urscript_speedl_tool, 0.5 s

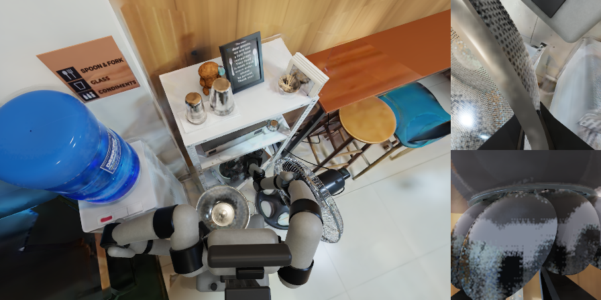R 162 1217 465, 5 50 87, -99 -5 9, 27. L -101 1224 56, 19 92 35, -74 37 -56, 11. Camera 680, 1 93 36, 100 -1 0

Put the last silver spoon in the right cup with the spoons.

speedl(in_tool([0.003, 0.001, 0.000, 0.00, 0.00, 0.00]), a=5) # right
rq_move(133) # right
speedl(in_tool([0.000, 0.000, 0.000, 0.00, 0.00, 0.00]), a=5) # left
rq_move(255) # left
